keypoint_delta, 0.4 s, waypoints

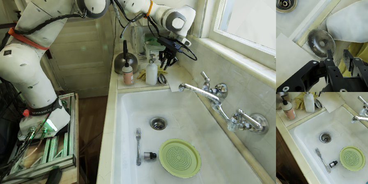R 145 403 825, -33 94 0, -70 -24 67, 26. Camera 509, -3 58 81, 100 5 0

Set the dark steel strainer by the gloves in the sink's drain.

R484546502497499508504500503
